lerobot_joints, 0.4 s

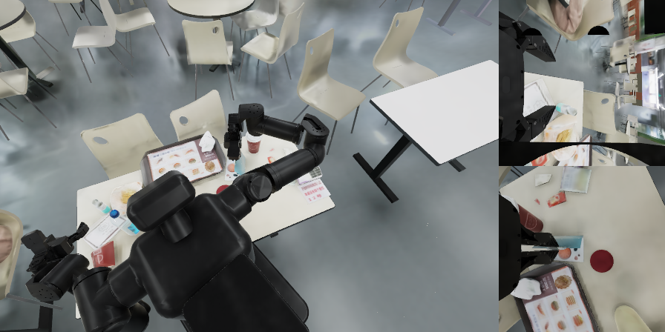R joints 53 -78 -47 -121 14 -24 86, 316 -394 107, 5 -4 -100, 65 76 1, 9. L joints 0 10 23 -132 -28 66 -61, 481 358 109, 79 -17 -59, -23 -97 -2, 108. Camera -237 -17 1055, 41 -35 -84, -65 -76 0
{"right_j1.pos": 52.8, "right_j2.pos": -78.0, "right_j3.pos": -46.8, "right_j4.pos": -121.2, "right_j5.pos": 14.4, "right_j6.pos": -24.2, "right_j7.pos": 86.0, "right_grip.pos": 8, "left_j1.pos": 0.5, "left_j2.pos": 9.7, "left_j3.pos": 23.1, "left_j4.pos": -132.1, "left_j5.pos": -27.6, "left_j6.pos": 65.9, "left_j7.pos": -60.6, "left_grip.pos": 100}

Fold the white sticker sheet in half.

{"right_j1.pos": 53.7, "right_j2.pos": -83.5, "right_j3.pos": -43.1, "right_j4.pos": -120.8, "right_j5.pos": 15.3, "right_j6.pos": -19.5, "right_j7.pos": 80.7, "right_grip.pos": 0, "left_j1.pos": 0.5, "left_j2.pos": 9.7, "left_j3.pos": 23.1, "left_j4.pos": -132.1, "left_j5.pos": -27.6, "left_j6.pos": 65.9, "left_j7.pos": -60.6, "left_grip.pos": 100}
